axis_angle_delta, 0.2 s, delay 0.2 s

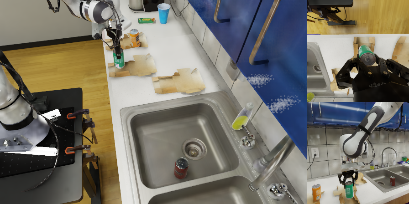R 424 344 119, 0 -1 -100, 0 100 -1, 58. Camera 407 -573 789, 14 62 -77, 97 -22 0

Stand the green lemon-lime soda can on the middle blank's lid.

position: 0.1 0.4 -2.5; rotation: 0.83 -0.24 -0.50 0.8; gripper: 1.8
